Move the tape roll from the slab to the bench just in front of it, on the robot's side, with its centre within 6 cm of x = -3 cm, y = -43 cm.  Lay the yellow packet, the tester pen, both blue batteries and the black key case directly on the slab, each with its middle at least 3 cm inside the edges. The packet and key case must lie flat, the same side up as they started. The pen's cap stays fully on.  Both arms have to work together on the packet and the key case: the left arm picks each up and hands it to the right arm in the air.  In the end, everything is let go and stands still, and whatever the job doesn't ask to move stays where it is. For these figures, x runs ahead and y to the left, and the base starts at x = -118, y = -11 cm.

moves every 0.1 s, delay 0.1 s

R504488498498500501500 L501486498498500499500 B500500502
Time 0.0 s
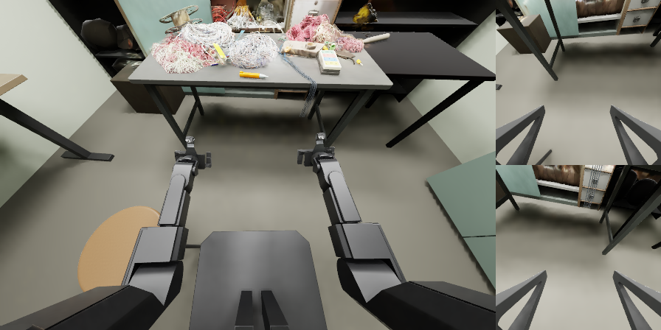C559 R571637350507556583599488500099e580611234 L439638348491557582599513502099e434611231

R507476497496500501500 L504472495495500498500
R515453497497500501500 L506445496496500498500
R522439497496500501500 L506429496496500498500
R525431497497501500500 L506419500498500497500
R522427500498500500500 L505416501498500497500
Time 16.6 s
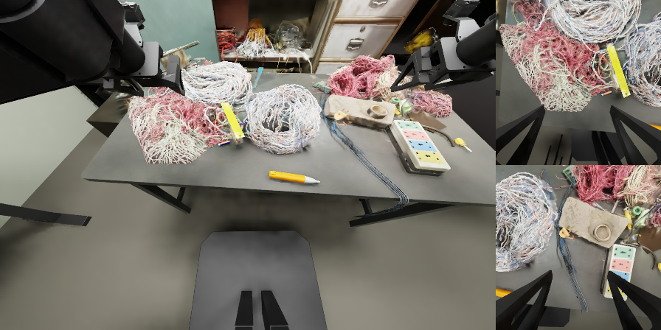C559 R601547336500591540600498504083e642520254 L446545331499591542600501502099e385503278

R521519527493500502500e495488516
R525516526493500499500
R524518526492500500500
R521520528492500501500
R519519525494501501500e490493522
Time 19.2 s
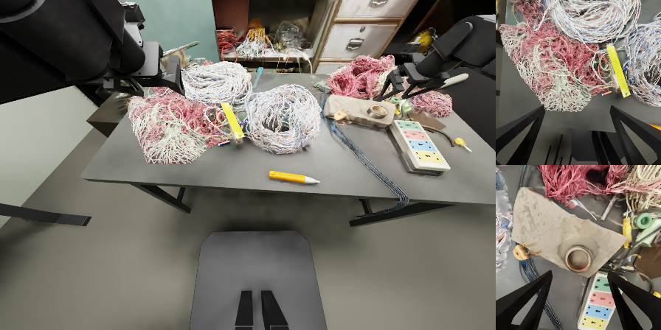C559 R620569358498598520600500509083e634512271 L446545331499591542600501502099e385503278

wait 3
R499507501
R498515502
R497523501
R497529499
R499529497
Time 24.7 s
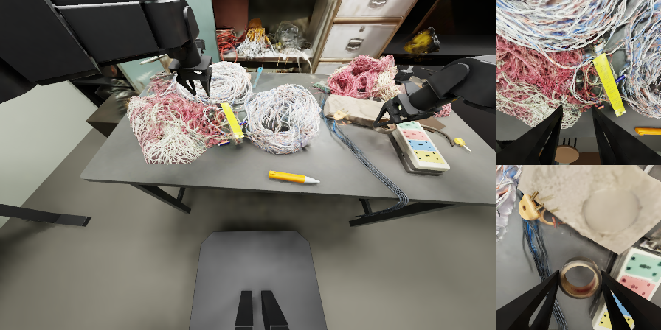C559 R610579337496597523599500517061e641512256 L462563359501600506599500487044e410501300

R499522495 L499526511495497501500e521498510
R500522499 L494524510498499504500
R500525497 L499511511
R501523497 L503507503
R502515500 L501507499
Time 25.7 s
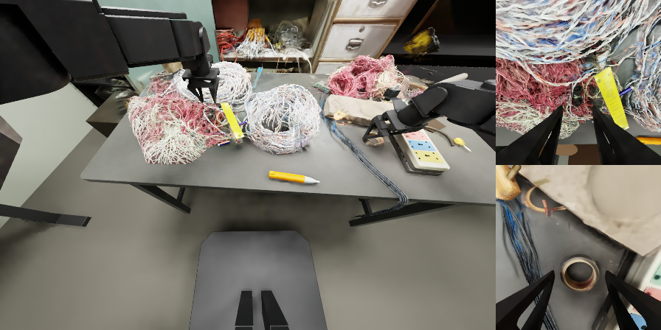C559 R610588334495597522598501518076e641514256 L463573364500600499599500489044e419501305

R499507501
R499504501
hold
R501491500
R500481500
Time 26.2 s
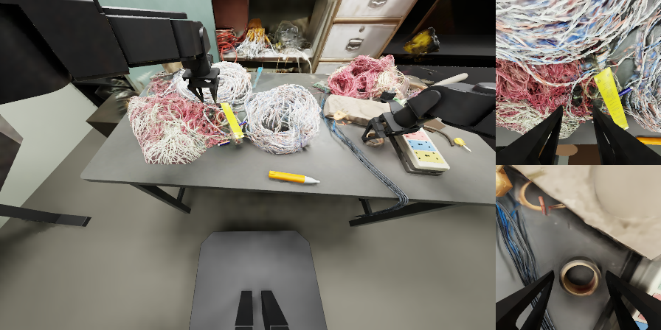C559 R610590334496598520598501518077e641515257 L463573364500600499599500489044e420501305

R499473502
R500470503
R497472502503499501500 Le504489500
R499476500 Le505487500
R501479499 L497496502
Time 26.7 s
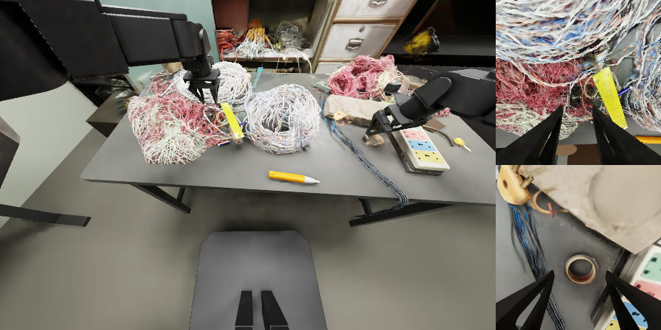C559 R609584335496598518598500519077e641513257 L463574363501600498599499489044e420500305

R501483500 L500497501
R501485499
R501484499
R501482499
R501482499 Le504490500
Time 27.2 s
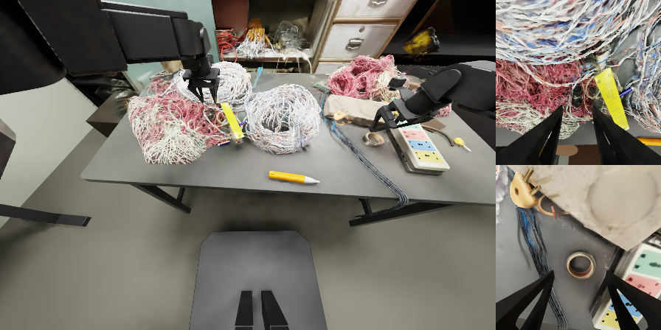C559 R609580335497598518598500519077e641512256 L463574364500600499599500489044e421498305

R501483499 Le504489500
R501486498 L498499501
R501488499
R501490498 L501502499
R501491498 L500502499
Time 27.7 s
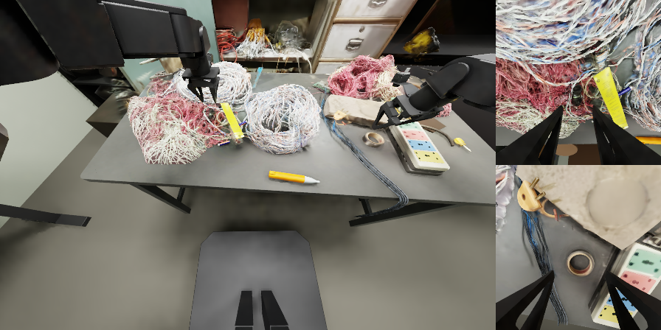C559 R609578335497598519598500519077e641511256 L463573364500600499599500489044e422496305

R501491498 L500501499
R501491498
R500492499
R499496500
R499498500
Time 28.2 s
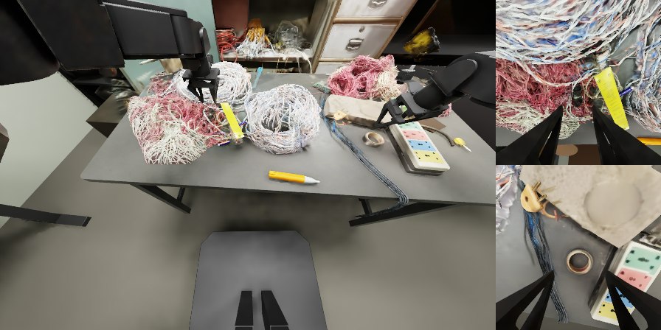C559 R610576335496598520598500519077e642511255 L463574364500600499599500489044e422496305

hold
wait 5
L500507500501499500500
L500515500
L500524497499499500500
L500531496
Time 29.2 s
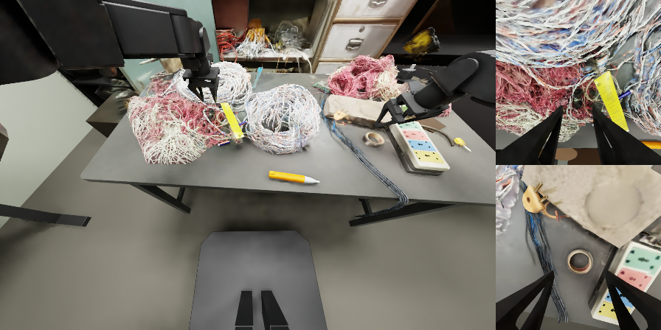C559 R610575335496598520598500519077e642511255 L463574365500600503599500490044e422496305

L499533494497499500500
L498529495
L498523497
L498521497
L499516496
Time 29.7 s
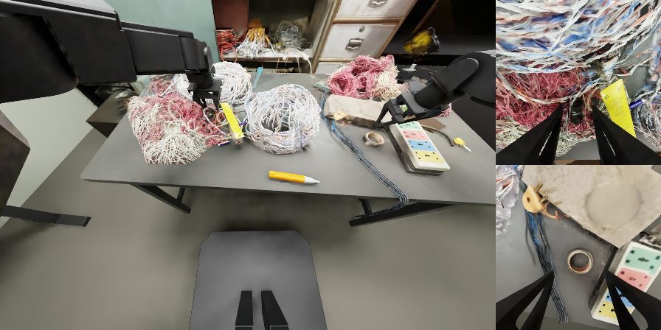C559 R610575335496598520598500519077e642511255 L463583365500600502600500491044e423502307

L498512495
L499509496499500500495
L499509496499500500495
L498509495498500500494
L499509495498500500494
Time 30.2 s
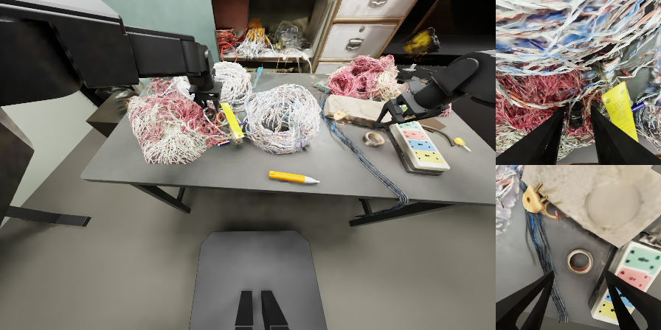C559 R610575335496598520598500519077e642511255 L463585365501600502600500491039e424503307

L498507497499499500494
L499503499500499500494
L499500499500500500494
L499500499500500500494
L500500499500500500494
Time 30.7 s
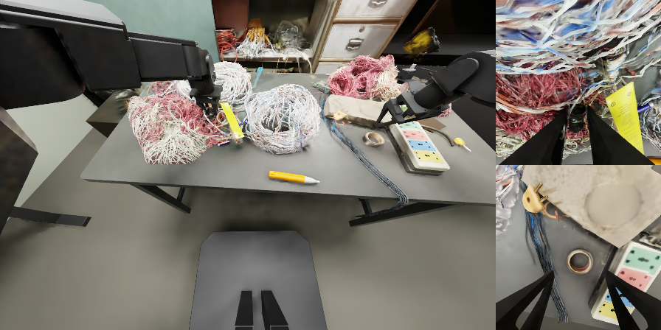C559 R610575335496598520598500519077e642511255 L463587364500600500600500491027e424504307

L499500499500500500494
L499500500500500500494
L499500500500500500495
L499500500500500500507
L499493500
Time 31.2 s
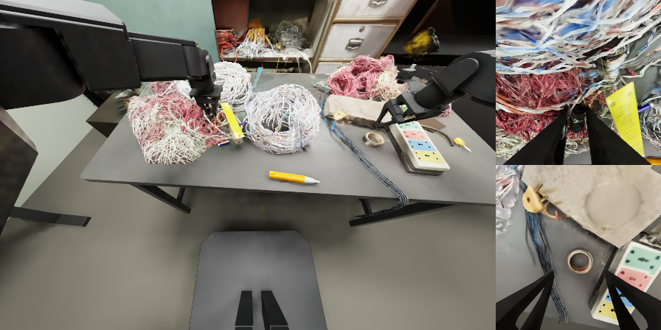C559 R610575335496598520598500519077e642511255 L463587364500600500600500491024e424504307

L499486500
L499472502
L500459502
L502456505
L503462504
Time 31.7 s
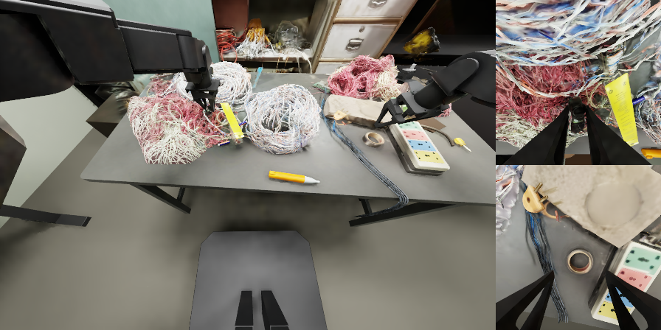C559 R610575335496598520598500519077e642511255 L462580363500600499600500492024e422501306

L504479501
L504487501
L503490501
L503490501
L503490501
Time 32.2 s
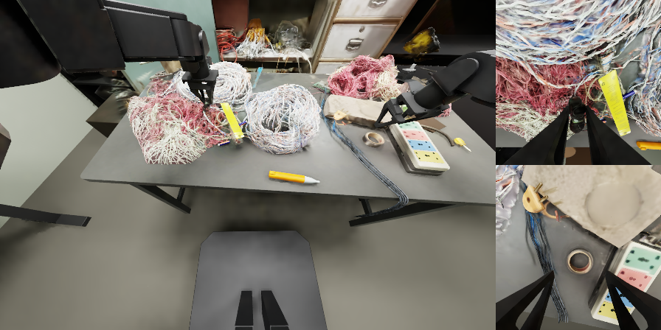C559 R610575335496598520598500519077e642511255 L462575364499600500600501492024e422497305

L503492501
L502495500
L501498499
hold
hold
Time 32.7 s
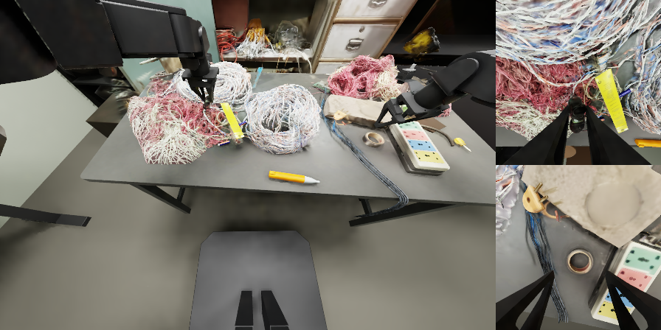C559 R610575335496598520598500519077e642511255 L463573364500600501600500491024e422495305

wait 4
R489492500503500500495 L505494500501496500500
R478485501506499501495 L509489500501493500500
R463484501508496502490 L517486501502493500500
R458489501508495501490 L522488501503493500500
R454493500508494501490 L527490499502494500500
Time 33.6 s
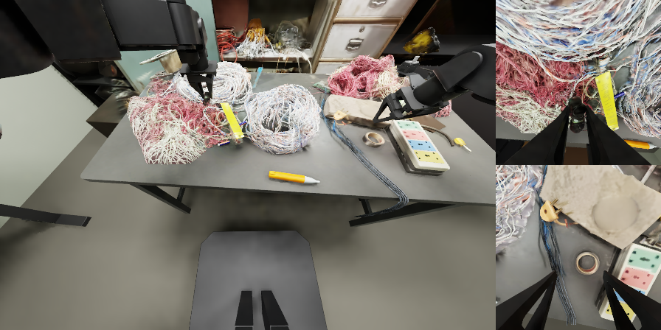C559 R604571335495596527599500516067e642510254 L463569364500600503600500505024e423494305

R464496501506495501490 L520493498501497500500
R459498501505493501490 L520494500502496500500
R457498503507495501490 L521495500502492501500e513507506
R448498501508494502494 L528495499502493501500e517510508
R457501499505493501500 L525502498501496499500
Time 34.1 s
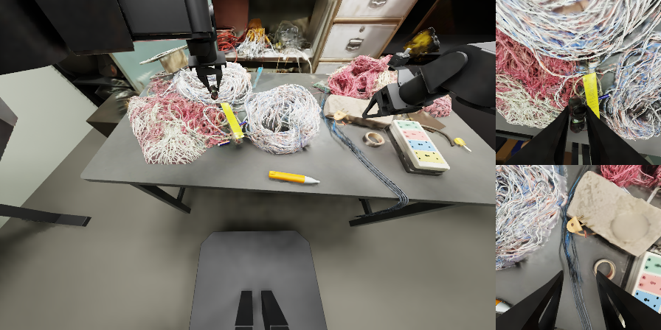C559 R590567336493592539599500516048e640512258 L471563365498600507598500520024e428493307

R459501498505493501500 L519511496499495500500
R460499501507496501500 L517511498500492501500
R449500499507494502500 L525508498501493500500
R457501498504493502500e488517521 L521509498499496500500
R460501497504494502500e487518521 L512510499498496500500
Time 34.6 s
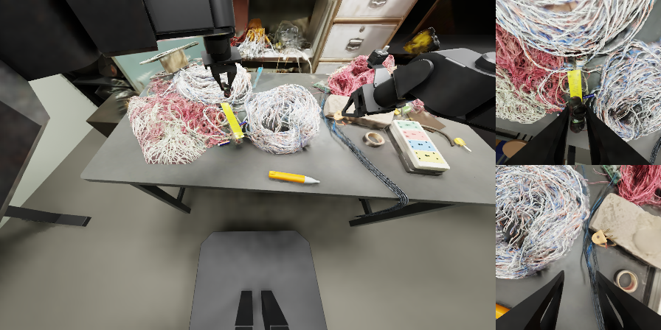C559 R574566337490587549598500520047e636515267 L481562364497599511596500529024e434495309

R460500500507496502500 L507510501499494501500
R448498499508493502500 L510511500499495500500
R456501496504493502500 L511511499
R460504494504494502500 L506510499
R461502497506497501500 L502509500
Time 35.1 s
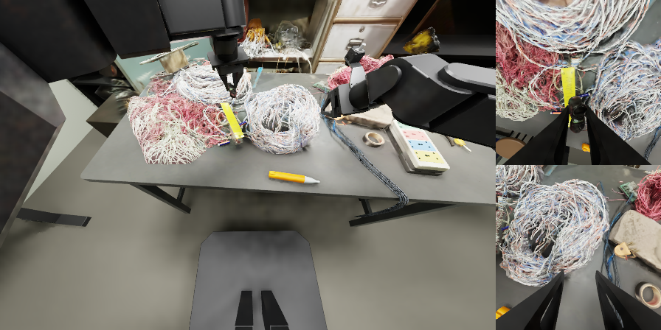C559 R559564339487580558597500523047e629521277 L484562364497599511594500535024e438496310

R449503495506494502500 L502509499
R456503494504493502500e477515524 L502509499
R462502495504494502500 L502509499
R461502497505496502500 L502507499
R450500497507494502500 L502504500
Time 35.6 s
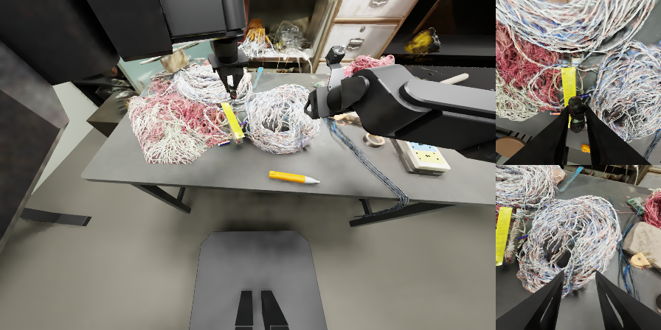C559 R545563340484573566597500524047e620526286 L484564364497599510594500535024e438497310

R458502494504494502500
R462502495504495502500
R461500499507496502500
R450502499507495502500
R462504499504496501500e469517516
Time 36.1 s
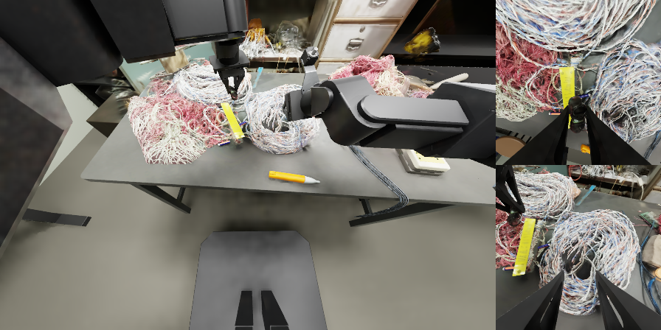C559 R528562340478565573596501528047e607531296 L485564364496600509593500536024e439498311

R467505502504497500500e472519511
R466509506505499502500
R455507506506497503500
R465506502504497502500
R471508503504498501500
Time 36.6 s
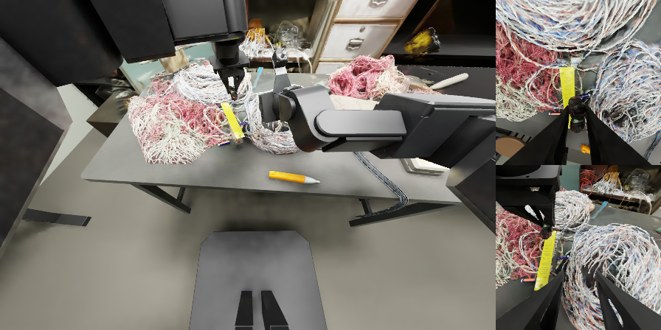C559 R511561342473555579595501532047e593538303 L484564364496600509593500536024e439498311

R472508506505499501500
R467510504504498501500
R470508502503498501500e474523501
R478508502502499500500e480522498
R485508501
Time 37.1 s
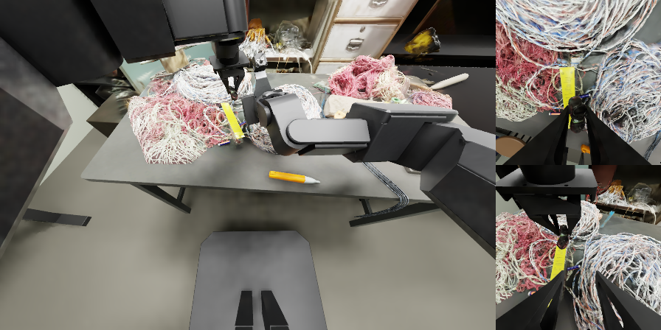C559 R500563345471548583594499534047e584543305 L484564364496600509593500536024e439498311

R486502502502500501500
R485499502503499501500
R484500501
R485501500502499501500e488514497
R486502500e488516496
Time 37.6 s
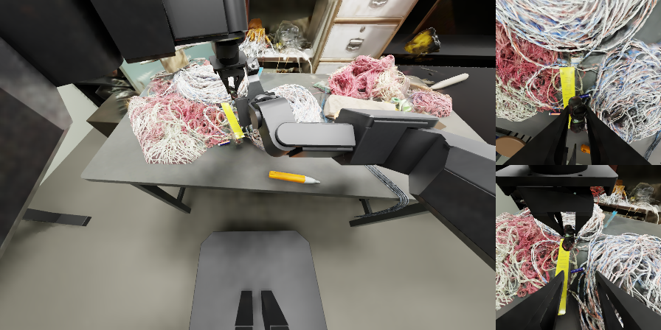C559 R497564346471547583594499534047e580546305 L484564364496600509593500536024e439498311

R486507499500500502500
R486503500
R489500500
R491500499
R493500499
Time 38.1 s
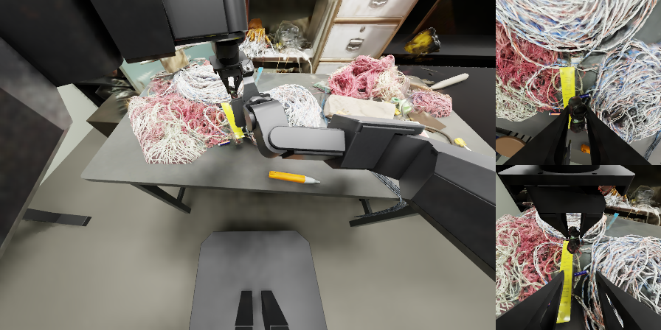C559 R494565347470545584594499534047e577550304 L484564364496600509593500536024e439498311

R493500498
R493500498
R494500498
R497501499
hold
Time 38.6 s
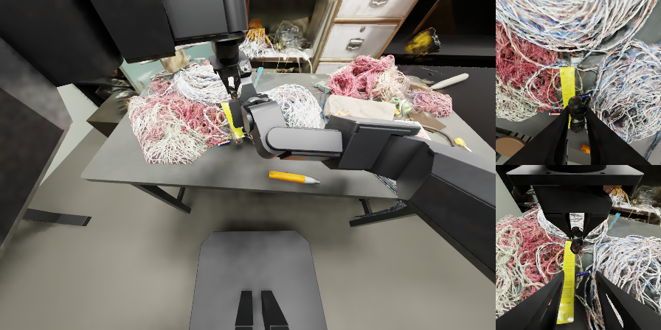C559 R492565346470545584594500534047e576551304 L484564364496600509593500536024e439498311

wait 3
R496499507
R492499513
R492501518499500500500
R493502518
R498502515
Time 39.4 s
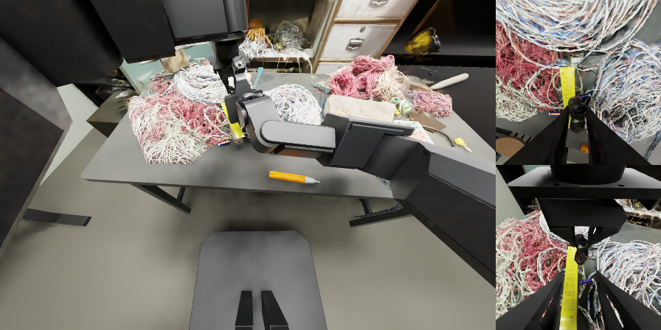C559 R489564351468543584593499536047e574552304 L484564364496600509593500536024e439498311

R497502511
R496501509
R497500509
R498500509
R499500506
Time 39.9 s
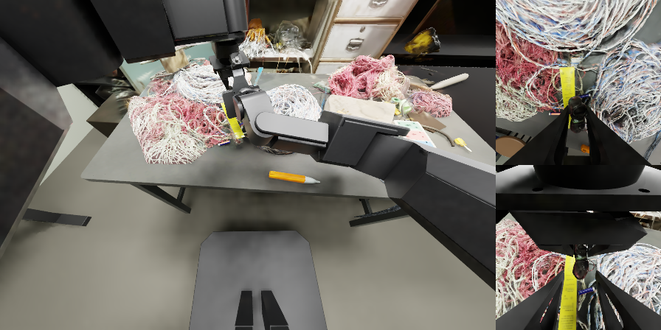C559 R487565356469544584594499535047e572552304 L484564364496600509593500536024e439498311

R498500505
R497500506
R497500507498499501500
R499500505
R502499503
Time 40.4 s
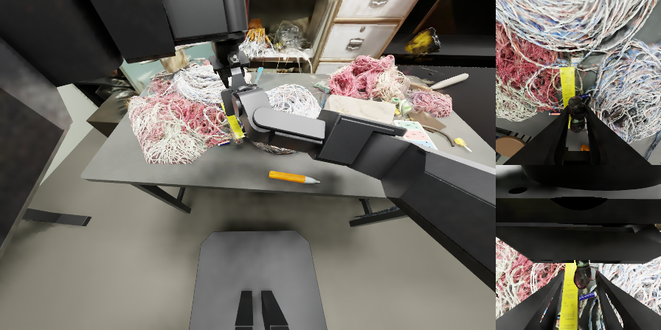C559 R486565358468544584593500536047e571552304 L484564364496600509593500536024e439498311

R501499500500500500495
R501499500500500500495
R501499500499500500490
R501499500499500500490
R501500500500500500490
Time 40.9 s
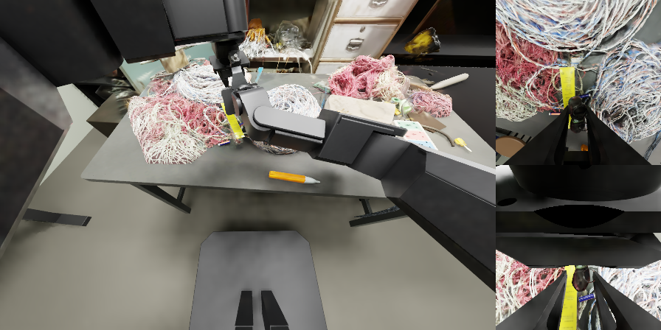C559 R486565359468544584593500535038e571552304 L484564364496600509593500536024e439498311

R501500500500500499490
R501500500500500499490
R500499500500500500490
R500499500500500500490
R500499500500500500495
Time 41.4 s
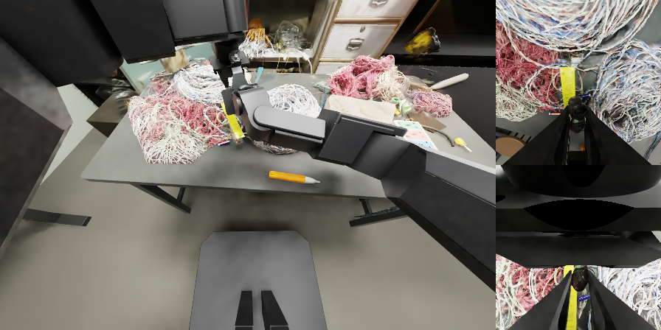C559 R486565359468545584594501535024e571552304 L484565364496600509593500536024e439498311

R500499500500500500495
R500499500500500500495
R500499500500500500505
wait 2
L500499500501500500522
L500499500501500500522
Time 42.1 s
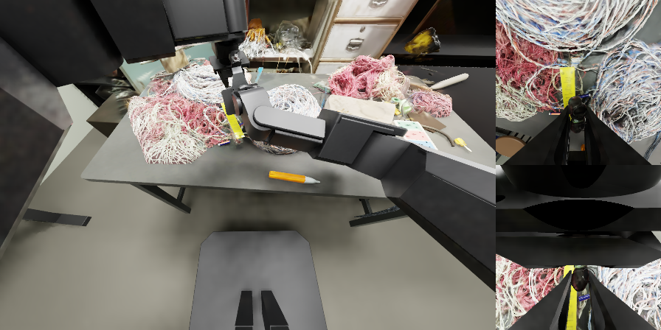C559 R486565359468545584594501535024e571552304 L484565364496599510593500536028e439498311

L501499498500500500513
hold
hold
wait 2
L498488504
L495476509
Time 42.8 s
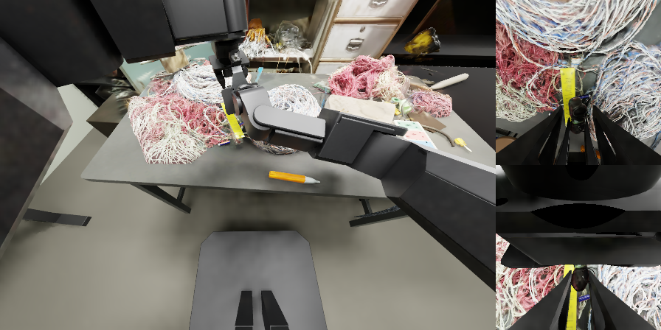C559 R486565359468545584594501535024e571552304 L485564364497600509593500536045e438497310

L483467510
L470461510504498501500
L465467505
R508501495 L462480495502501501500
R515502491 L466488486502505502500
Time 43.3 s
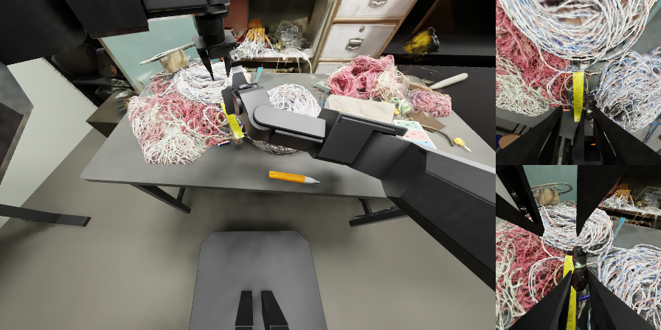C559 R486565359468545584594501535024e571552304 L475553366497599510593499536045e432490307

R519500488 L466492481502506502500
R518501492 L477492488502504501500
R524502494501501499500 L479492486503504501500
R532500495501502500500 L476494482504506501500
R543501496501503500500 L468494477503506501500
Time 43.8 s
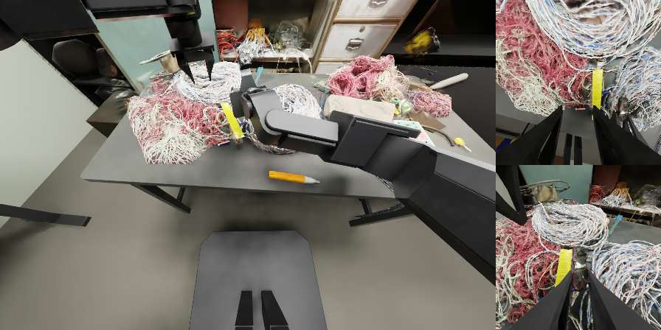C559 R493565356468545583594501535024e578552303 L462553359497599511595499530045e417488301

R533500498500503500500 L475493486503503501500
R529496499500504501500 L481493487503504501500
R531494500501505501500 L479494483503506502500
R541496500500506501500 L469495479504505502500
R535499502500506500500e523505485 L475495485503503501500
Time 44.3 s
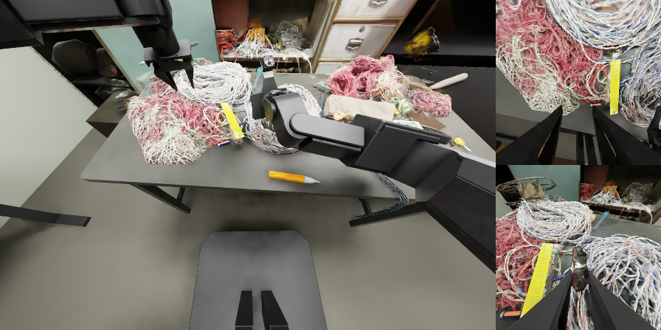C559 R509566355474546585596500529024e590552298 L450553350498599514597499523045e404488293

R532497501500505500500e521506485 L486495489502503501500
R533497500501505501500 L490494492502503501500
R541496501501506501500 L486494491502502501500
R535497502500506500500 L486494493
R531497501500505500500 L494494497
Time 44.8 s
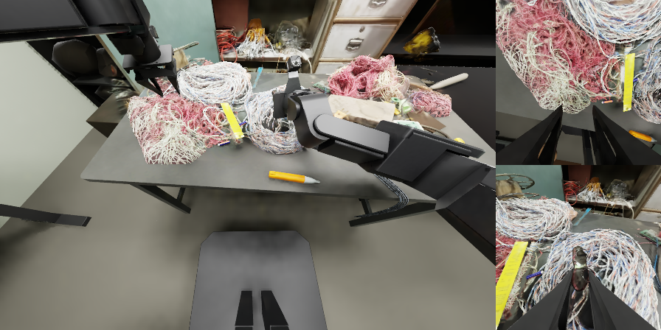C559 R524567356481547586598500521024e600553292 L443553345498599516598499520045e395488286

R532496499500505501500 L500493500
R543497500500507501500 L499494501
R534498501500505500500 L499494501
R530498500500505500500 L499494501
R532496499500505501500 L500495501
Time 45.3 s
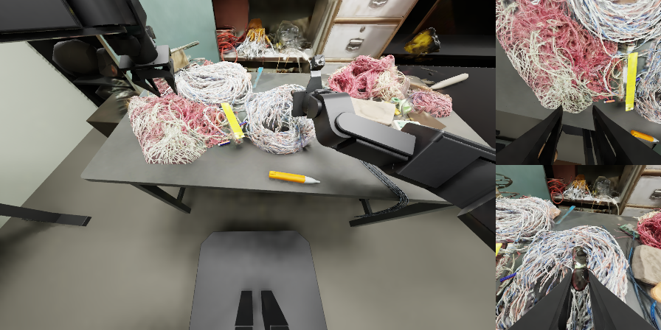C559 R540568357490549587599499512024e609552286 L441553344498599516598499520045e394488285

R542497500500507500500 L499497500
R534497500501505500500
R531497500500505500500e515502482
R534498499500505500500
R544497501501507500500
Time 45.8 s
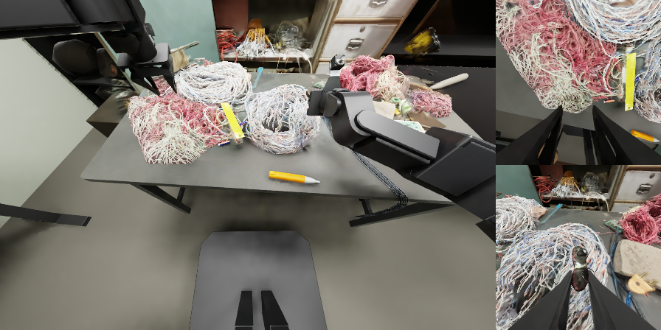C559 R554568357496550586600500505024e617551279 L441552344497599517598499519045e394487284

R536497501500506500500
R534496502501506499500
R536499502500506500500
R546500501499508499500
R539499501500507499500
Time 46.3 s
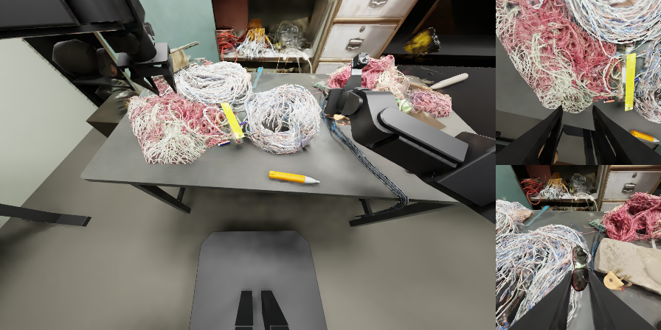C559 R569568357502550587600501497024e624550271 L441552344497598517598499520045e394487284

R537499502500507499500
R539501502499507500500
R549500503499509499500
R541499502500508498500
R538499501500507499500e508499485
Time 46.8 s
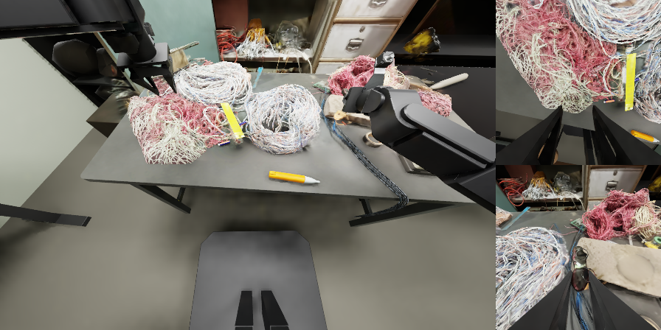C559 R585568358510551585599501488024e630547264 L441552344497598517598499520045e394487284

R539501501499506500500e508500483
R550501501499509500500
R542499501499508499500
R539498501500507498500
R539499501500507499500
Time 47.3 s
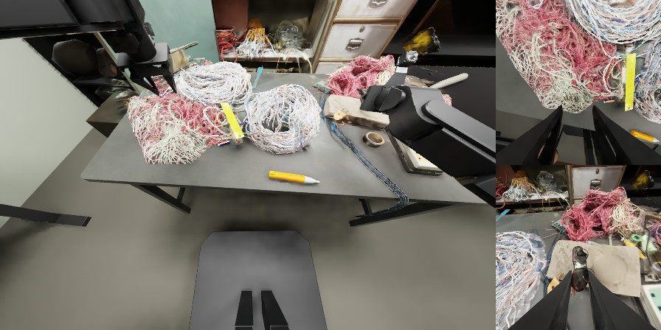C559 R598568359517552584598501480024e633546259 L441552344497598517598499520045e394487284

R550501500499509499500
R542499500499507499500
R539505500499506499500
R535511500500505499500
R539515498499506499500
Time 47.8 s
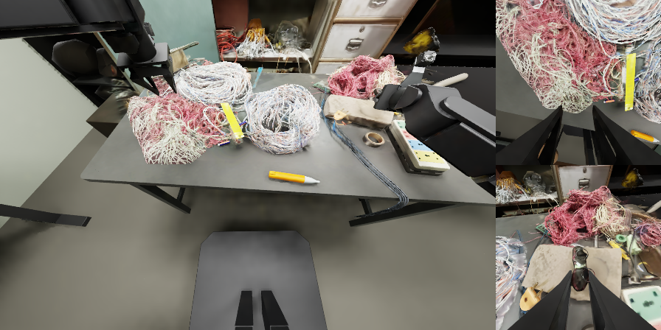C559 R611569360521552583597501475024e636543255 L441552344497598517598499520045e394487284

R535511498499505499500
R526508499500504499500
R517510499500503499500
R512512498
R509511498
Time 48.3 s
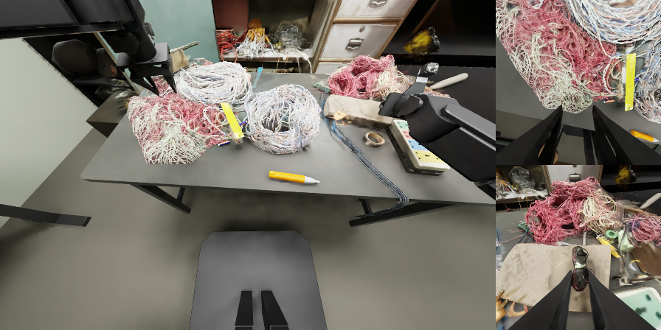C559 R621576360525553581596500470024e637544252 L441552344497598517598499520045e394487284

R508509499
R507505499
R507504500
R506505500e497508498
R505508500e497509497
